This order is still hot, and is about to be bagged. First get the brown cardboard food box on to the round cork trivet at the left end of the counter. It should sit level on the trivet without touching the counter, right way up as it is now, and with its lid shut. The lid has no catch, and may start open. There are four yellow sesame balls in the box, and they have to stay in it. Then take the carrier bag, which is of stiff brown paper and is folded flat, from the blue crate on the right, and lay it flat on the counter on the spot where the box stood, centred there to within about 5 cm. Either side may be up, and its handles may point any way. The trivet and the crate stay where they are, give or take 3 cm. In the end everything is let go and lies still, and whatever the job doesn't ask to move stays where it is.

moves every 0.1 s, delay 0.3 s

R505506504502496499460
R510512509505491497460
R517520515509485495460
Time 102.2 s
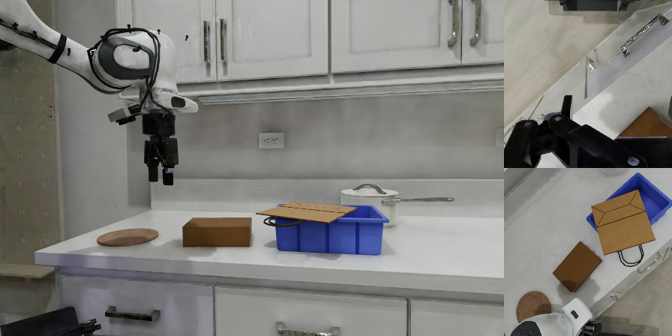C502 R445518429498600500439499579087e352438354

R522526519511481495460
R523529522512479495460
R524530524513478495469
R524529525514477494478
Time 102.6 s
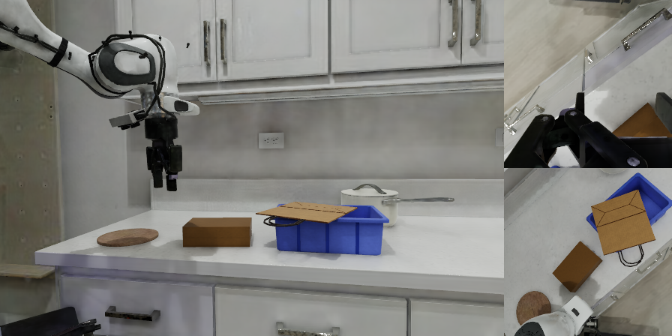C502 R449522431502600505431498572057e354437354

R524529526514477494487
R524529525514477494500
R525528525514477493500
R526528525513477493500
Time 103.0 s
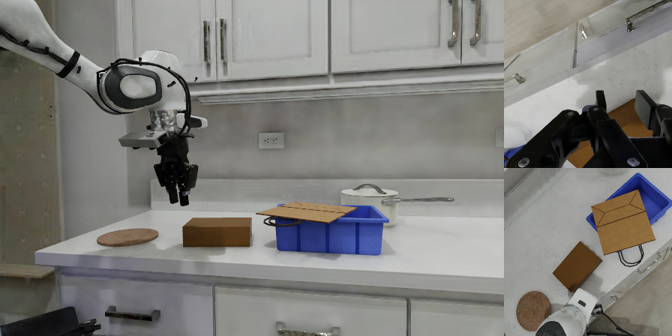C502 R456531437505598518416495555026e361436354

R526529525513477493500
R525527524512479493500
R524525521511481493500
R522520518509484494500
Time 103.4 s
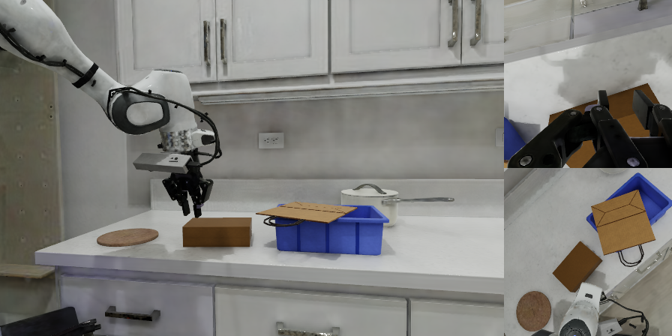C502 R461538443505595531407494536026e369434356

R518512514506489495500
R517507513505491495500
R516505512504492495500
R515505512505493496500
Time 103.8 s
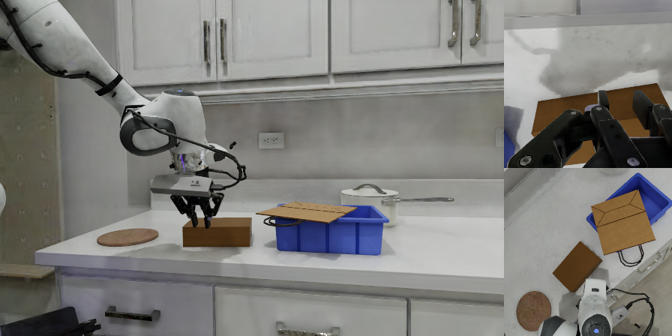C502 R466546448503591541402495519026e378433361

R515505510504493496500
R515505509504494496500
R515505509503494496500
R515505509503494496500
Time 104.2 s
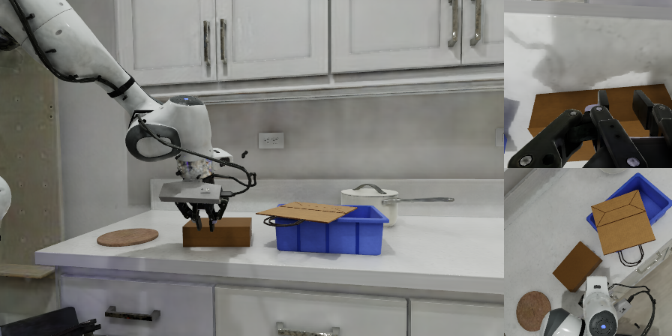C502 R468549451501589546401496510026e383433364

R514504508503495496500
R512502507502497497500
R510500505501498497500
R508499505
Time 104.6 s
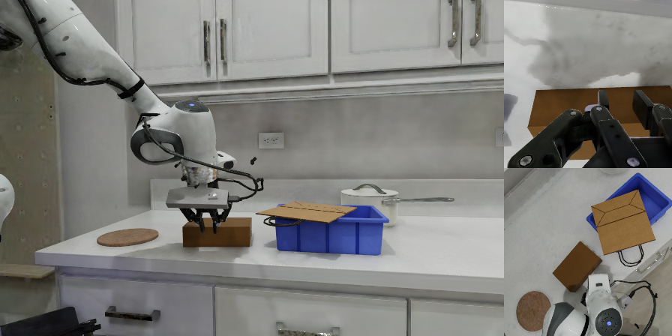C502 R470551452500588548400498505026e385433367

R507498504
R507498504
R507498503
R505499502
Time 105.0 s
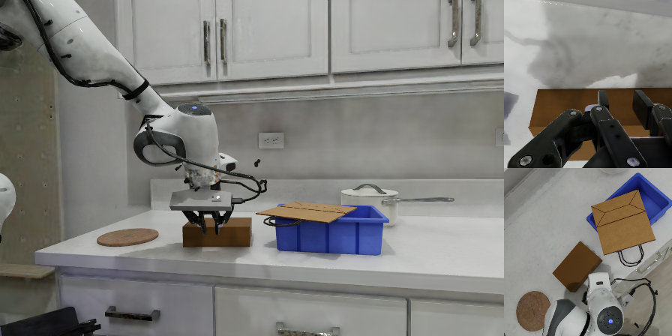C502 R471551453500587549400499503026e386433369

R503500501
hold
hold
hold
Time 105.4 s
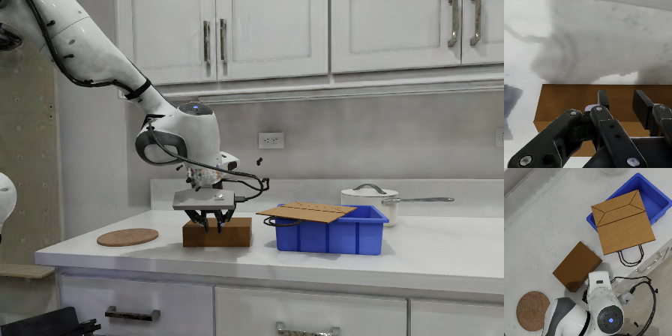C502 R473551453502587549400500503026e386433369

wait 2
R497510505
R496520510
R494531515
R494540517
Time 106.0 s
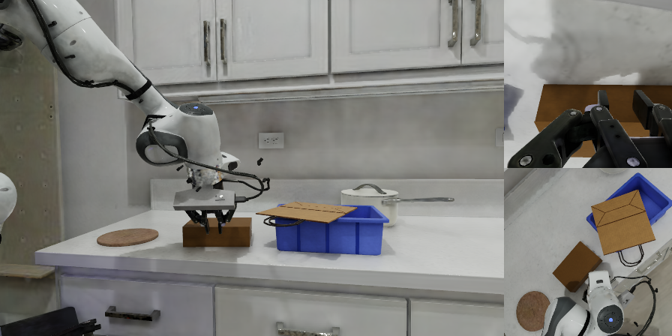C502 R473551454502587550400500503026e387433371

R497533515
R501523513
R504512513
R504505513
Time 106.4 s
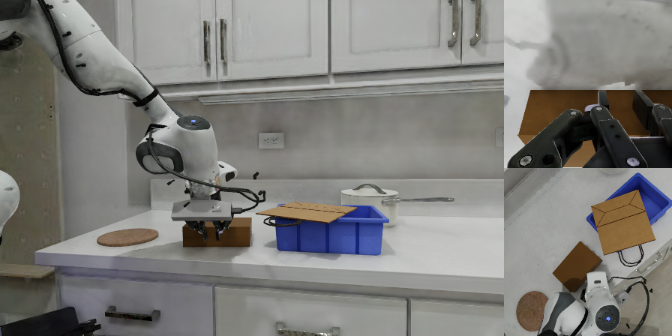C502 R470559458501586551400500503026e389434377

R503499512
R501496510
R500494509
R499493508
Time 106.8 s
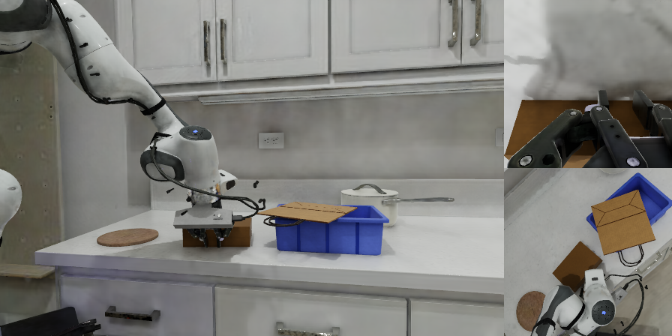C502 R471563462502587549400500503026e391435384

R499491509
R498490510
R498490510
R497489510
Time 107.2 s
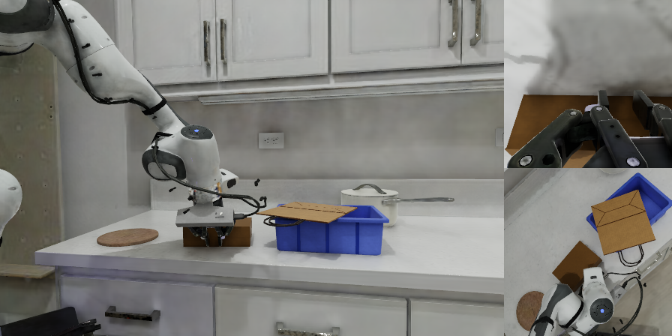C502 R471562463502587549400501503026e391435385

R497489510
R496488510
R496482510
R495476509
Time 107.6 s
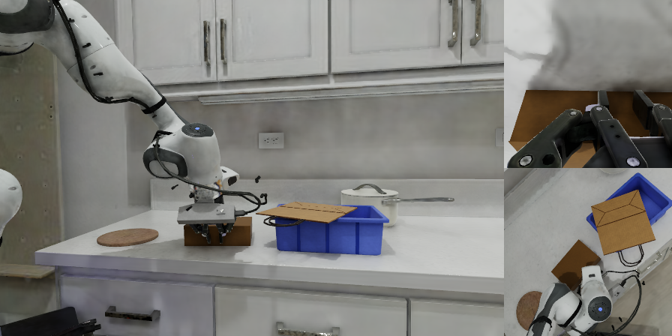C502 R472560465503587550400502503026e391435385

R495470509
R493465509
R492460511502501503500
R491457512502501503500
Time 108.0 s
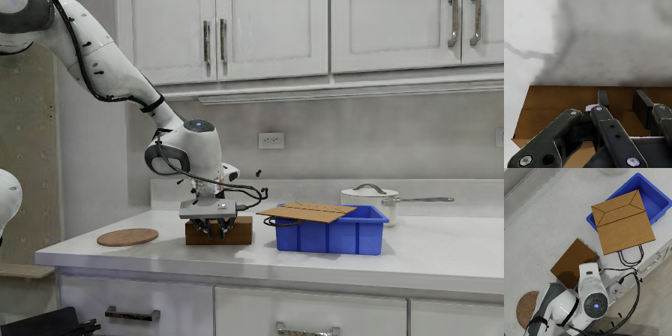C502 R473558467503587548400502503026e390435384

R491453516502500504500
R491450518501500504500
R492449525500500504500
R493450529499500504500
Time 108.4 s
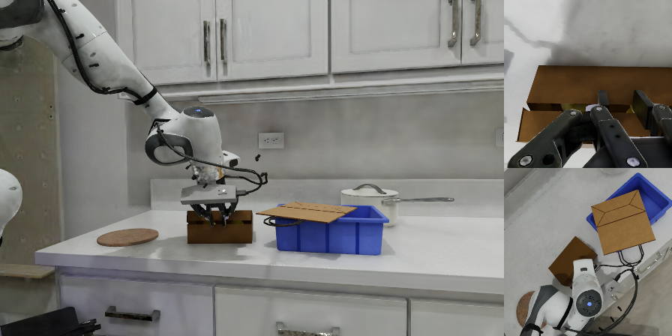C502 R473547471505587550400503504026e389434379

R495458533498500503500
R496466535498500503500
R498476529497501503500
R491498509496501503500
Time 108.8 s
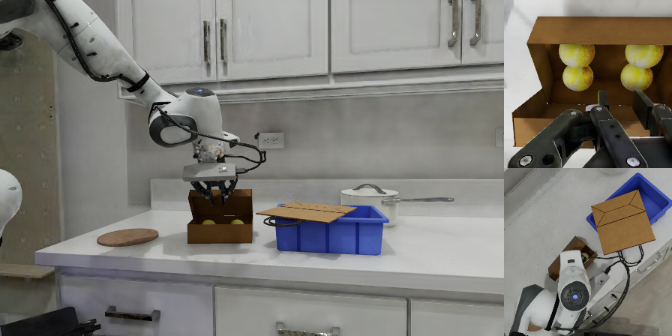C502 R472534480504586552400502503026e387434377

R483516491495501503500
R481521483495501503500
R473524479495501502500
R467524479494501501500
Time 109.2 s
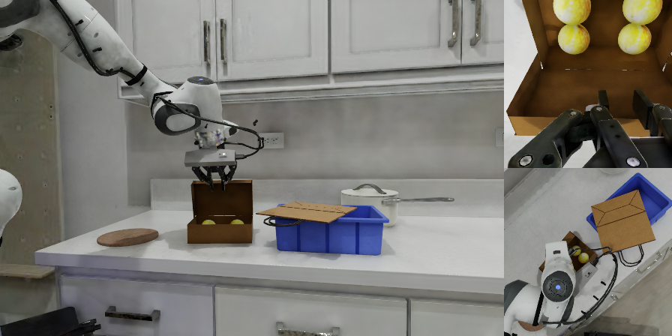C502 R471527489503585552400501503026e387434379

R462524480494501500500
R467516482495501500500
R469512486495502500500
R472508489495502500500
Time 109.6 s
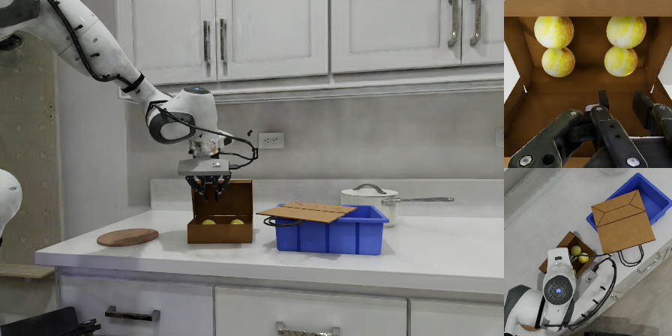C502 R465535486501587549400500502026e387434379

R474507492494502500500
R477506492495502500500
R481505492495502500500
R484504491496502499500
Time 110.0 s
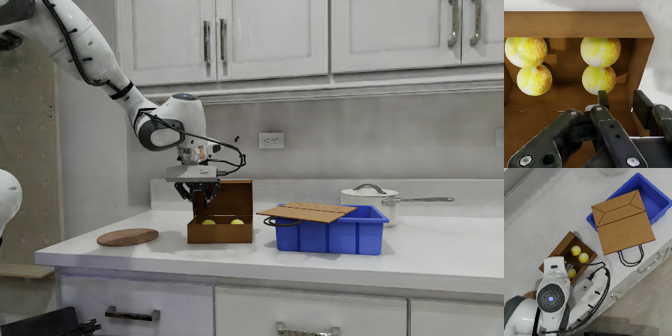C502 R456541484500590544400499502026e385433377

R486503491496502499500
R487502491496502499500
R488502491496502500500
R489502491497502500500
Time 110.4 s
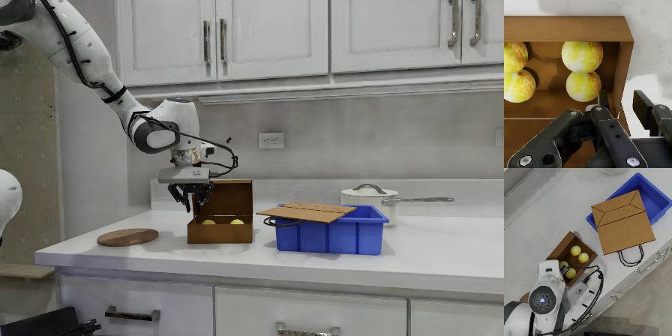C502 R452543485500591541400499502026e384433377

R491501490497502500500
R493500490498502499500
R495499490
R496498490
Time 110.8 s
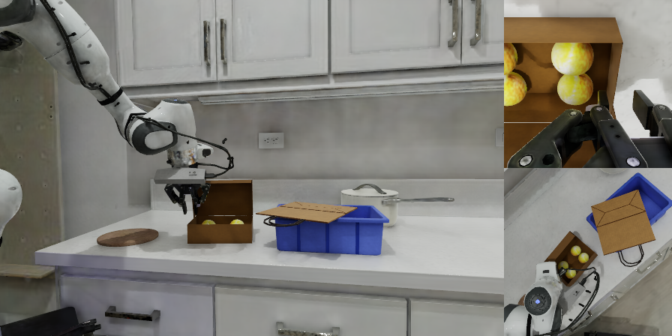C502 R450544485500592539400499502026e384433378

R497498490
R497497490
R497497491
R497497493
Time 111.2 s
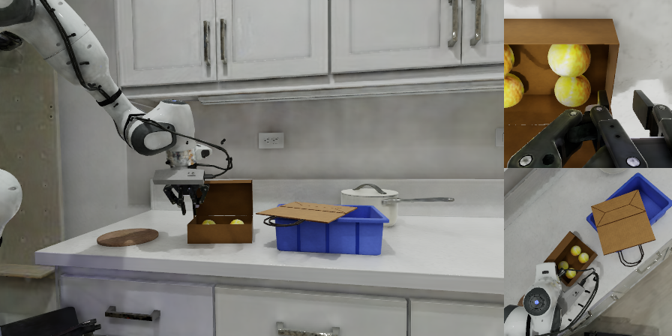C502 R449544485500592538400499502026e384433377

R498498496
R500500498
hold
R501502501
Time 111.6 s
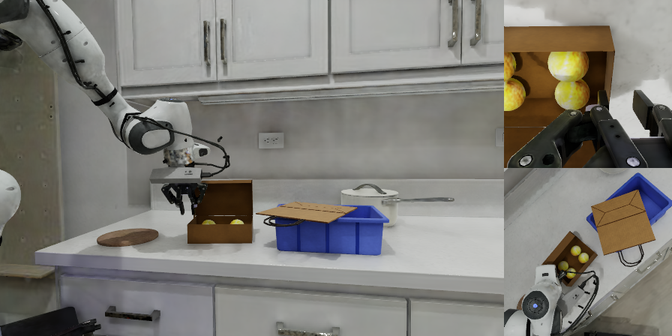C502 R448543483501593538400500504026e383433375

R501502502
R501501502
R502501502
R502501502
R502501502
R502501502
R502501502
R503514508
R505527514499499500500
R505538521
R504543525
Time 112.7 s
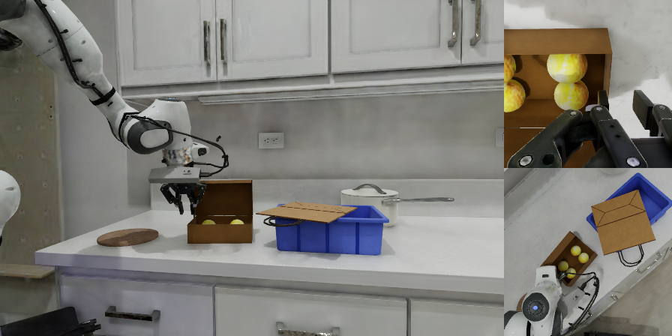C502 R448544482502593538400500504026e383433376

R504537524
R504527520
R503517516
R502507512502498501474
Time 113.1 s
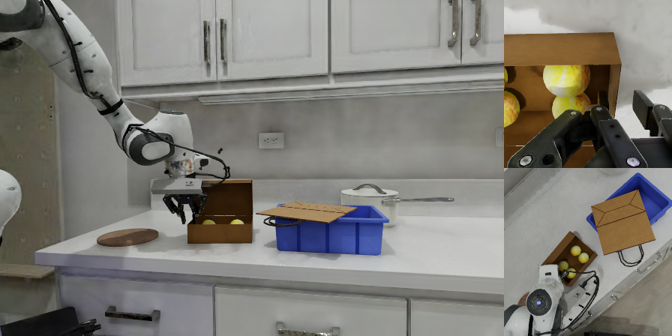C502 R449555486502593536400500504026e385434384

R501501509502498501474
R500498507502498500477
R499497506502498500486
R498497505502498501495
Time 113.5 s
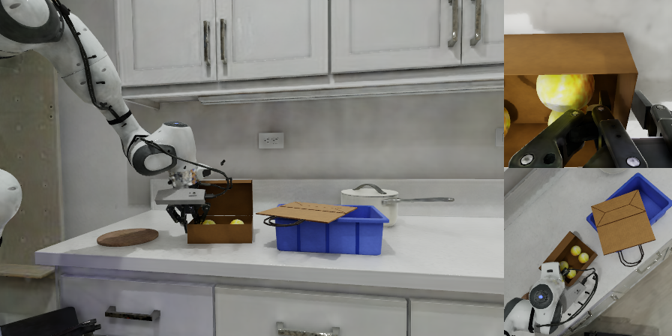C502 R450560488502594535400500504019e387436391

R498498505
R499498505
R499498504
R499498504
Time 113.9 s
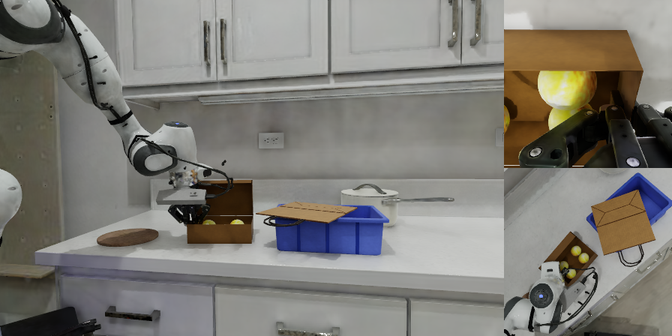C502 R450560489502593536400500503002e387436392

R499498502
R499498501
R500498500
R500489499
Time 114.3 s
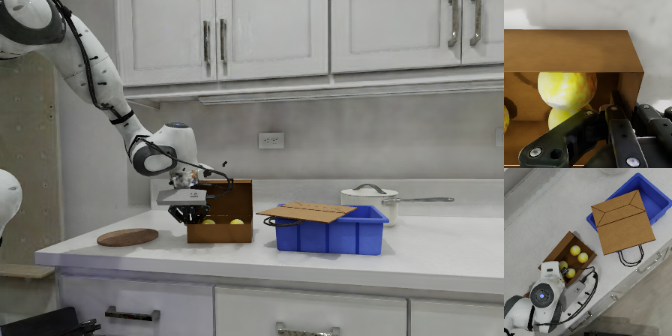C502 R450560490501593537400500502002e387436392

R500480499
R500472498
R500465497
R499470495
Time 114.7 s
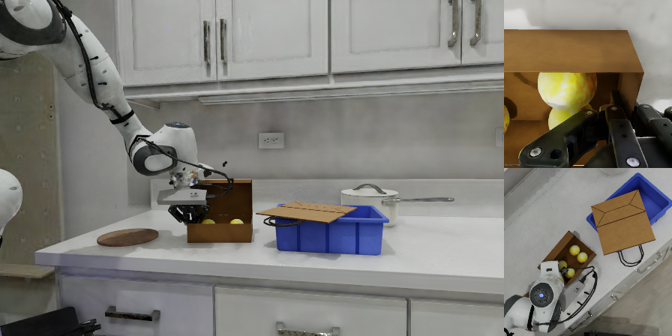C502 R450559491500593537400499502002e387436392

R498477494
R498486493
R498491492
R499494492
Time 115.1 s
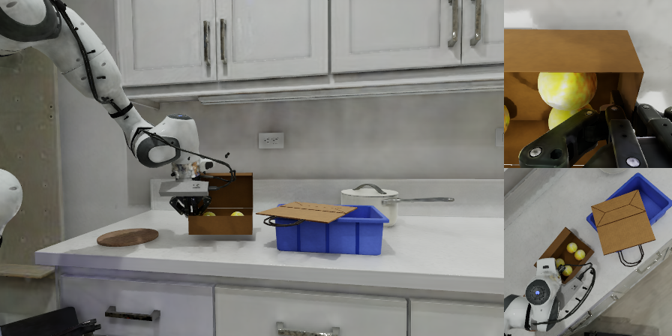C502 R450552492500593538400499501002e387435389

R499494492
R499494493
R498495493
R498497494
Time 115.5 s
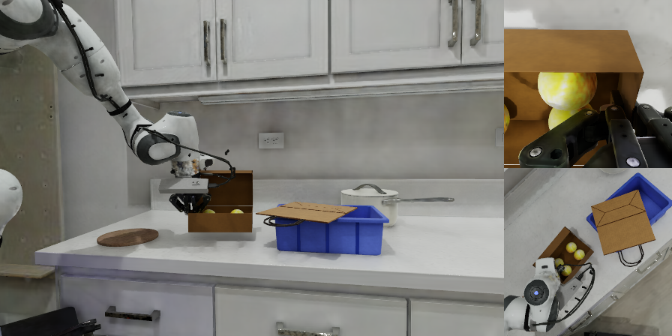C502 R450551492500593537400499501002e386435388

R499499496
R500500498
hold
R500501502
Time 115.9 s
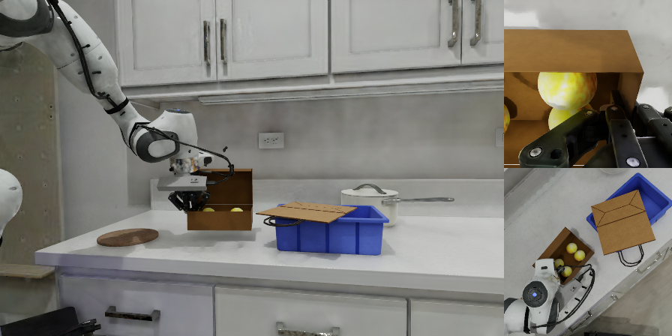C502 R450550490500593537400499502002e386434386

R500501502
R500501502
R500501502
R501501502
R501501501
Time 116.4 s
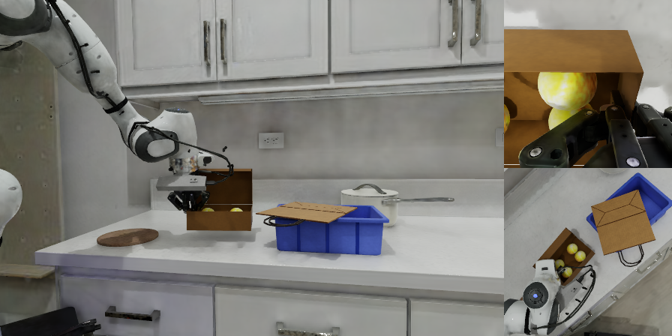C502 R450550490500593537400499502002e386434385

R502501501
R502501501
R501501501
R501501501
R501501502
R486502503500501499499
R471502504500502499499
R467502504
R459499504501503499499
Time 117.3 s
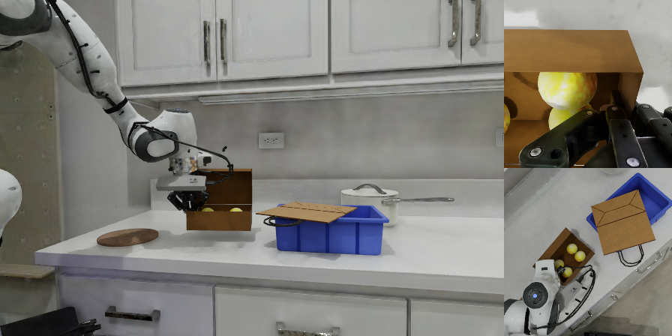C502 R449550490500593537400499502001e385434385

R455497502502504499499
R451495501503504499499
R459494500503503499499
R458494499503503499499
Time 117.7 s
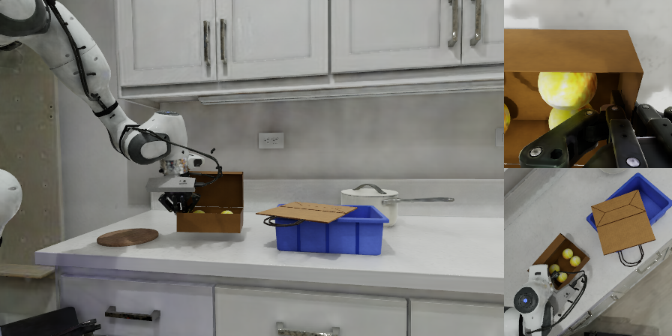C502 R439552492500594534400499504001e384434384

R458495499503504498499
R453495500503504498499
R460496499503503499499
R459496499503503499499
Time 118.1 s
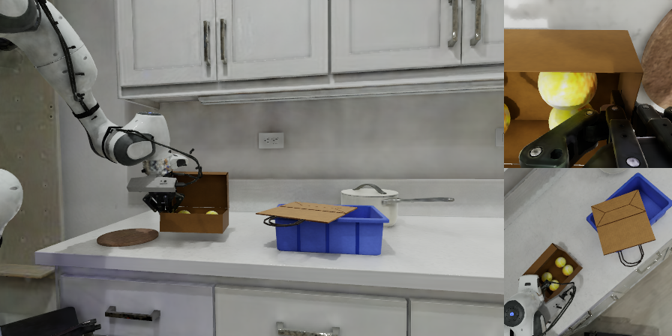C502 R428552493501594534400499507001e381433381

R458495499503503499499
R454496500503504499499
R462496500503503499499
R461496500503503499499
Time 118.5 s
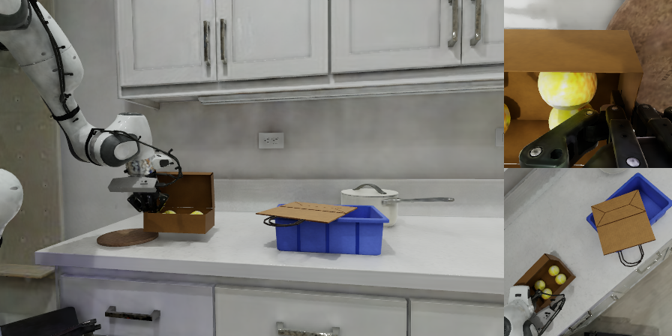C502 R414552494503594534401499510001e378433378

R460496500503503499499
R456496500503504499499
R464496499503503499499
R464496499503503499499
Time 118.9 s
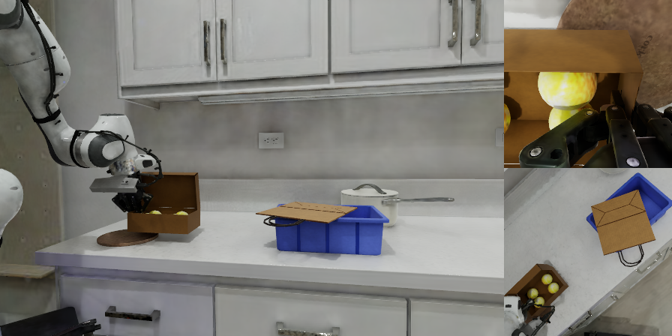C502 R401552495504594534401499513001e375433377

R465496499503504499499
R465496499503504499499
R467496499503503499499
R480496498503502499499
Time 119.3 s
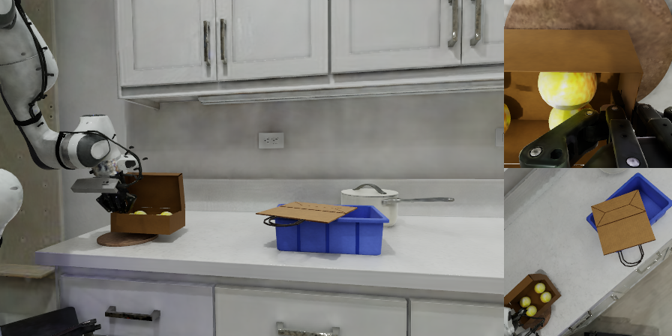C502 R390552496504594534401499515001e373433376

R487500498502502499499
R492503498502502499499
R492506498502502499499
R491507499
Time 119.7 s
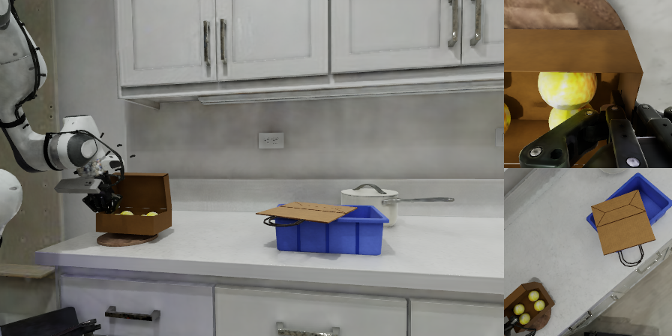C502 R379552496505594534402499518001e370433375

R492507500
R493507501
R494507502
R497508502
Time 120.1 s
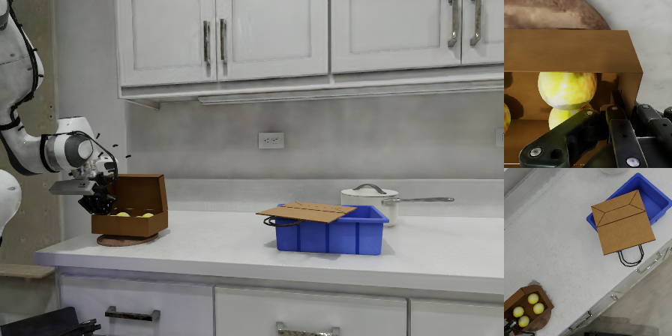C502 R376554496507594534402500519001e369433376

R499510502
R500508502
R500506501502500501521
R500503501502500501521
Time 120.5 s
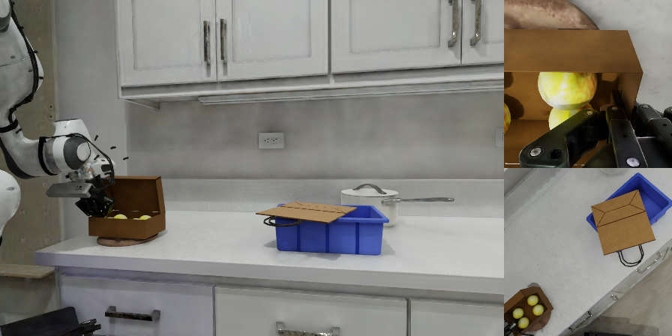C502 R375555496507594535402500519001e369433377

R500502501502500500518
R500503499501501500510
R500504498
R500504498
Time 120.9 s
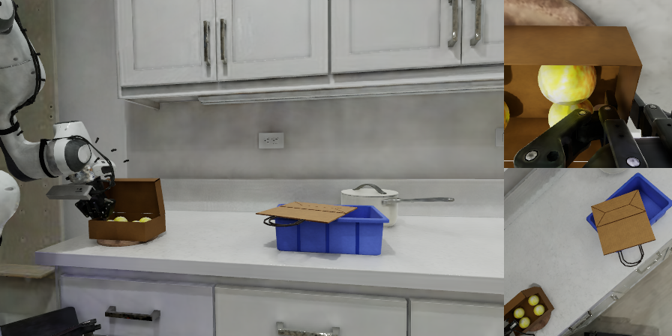C502 R375556497507593536402500519021e370433378

R500504497
R500504498
R500503498
hold
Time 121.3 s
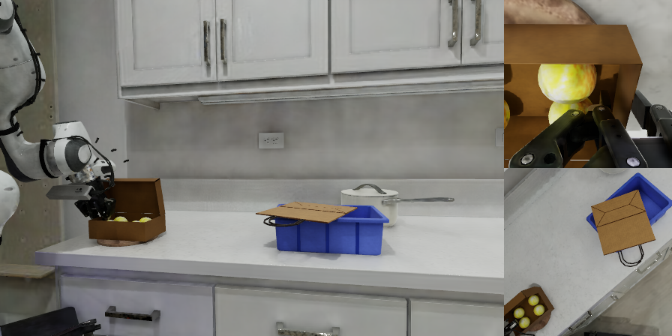C502 R375556497507593536402500520022e369433378

hold
hold
hold
hold
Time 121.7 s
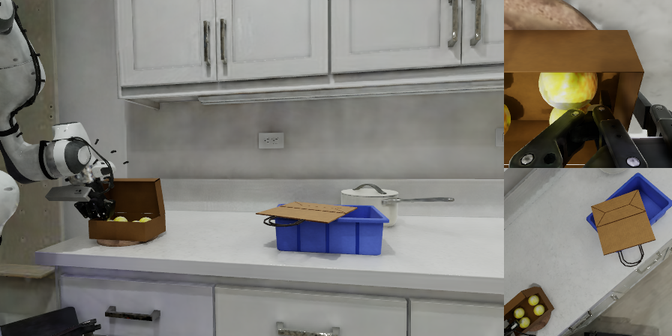C502 R375557496507593536402500520022e369433376

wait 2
R498483494
R497465487
R498442479
R498424471500499500500
R505413470501498500500
R503433474
R507435475502497501500
R514440483501497501500
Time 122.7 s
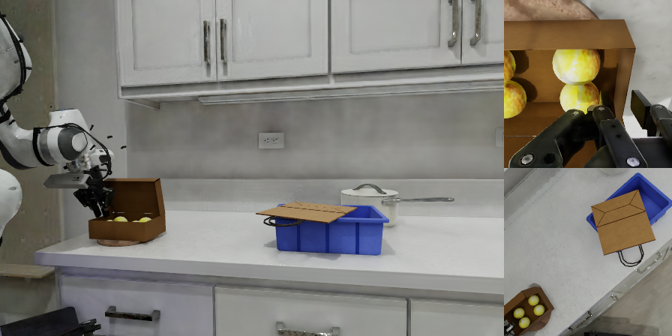C502 R376544494509592537402501522022e367433366

R522436491501497502500
R526448506500497502500
R527463517499496503500
R528479526498496503500
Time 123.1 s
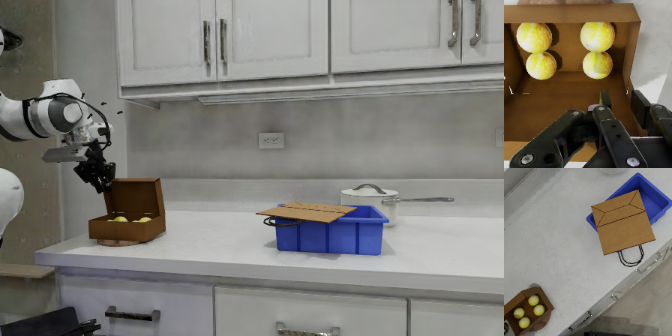C502 R383522489512590541403502523022e364436350

R521491524497496503500
R522497529496497503500
R523499533496497503500
R527499538497497502500
